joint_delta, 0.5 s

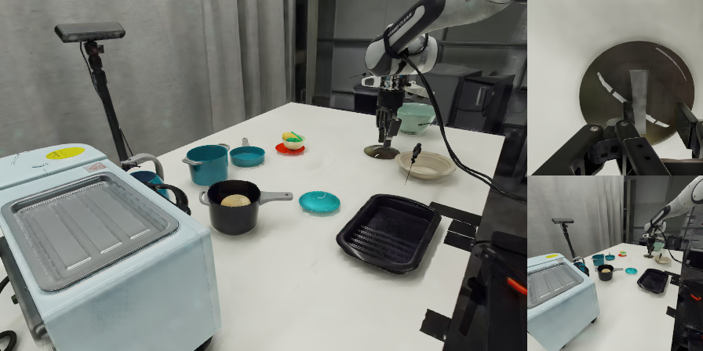R joints -43 50 -3 -77 4 126 -83, 511 -519 44, -2 3 -100, -59 81 4, 39. Camera 294 502 435, 50 -74 -46, -84 -55 -3

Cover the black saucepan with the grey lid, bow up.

R498523502510499529493499
